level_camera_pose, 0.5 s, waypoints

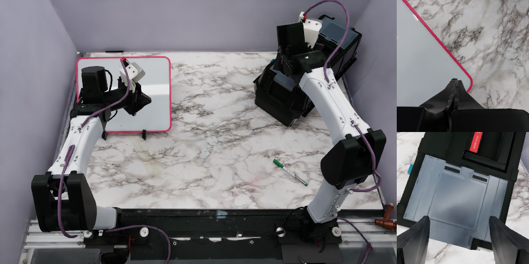R 310 689 625, 44 54 72, 89 -12 -45, 69. L -165 743 531, 70 40 60, 68 -8 -73, 2. Camera 956, 0 88 48, 100 0 0
R577672406544554572589488455069 L459686383570540560568492427002

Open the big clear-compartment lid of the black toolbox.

R595663413554545571580498440070 L469682386584529546549496413000
